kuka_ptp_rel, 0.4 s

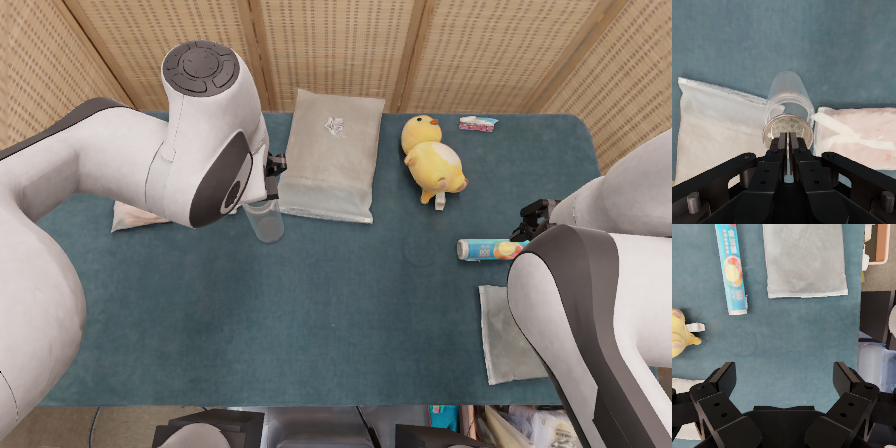R joints 0 -41 1 -153 1 113 44, 335 -243 321, 2 1 -100, -100 -2 -2, 85. L joints -14 -13 4 -142 7 138 106, 477 175 251, 15 4 -99, -25 97 0, 2. Camera 166 25 866, 37 0 -93, 8 -100 3

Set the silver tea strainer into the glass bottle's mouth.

L: PTP_REL {A1 0.05, A2 0.36, A3 0.08, A4 -0.46, A5 0.06, A6 0.83, A7 0.02}
L: GRIP(0.0)
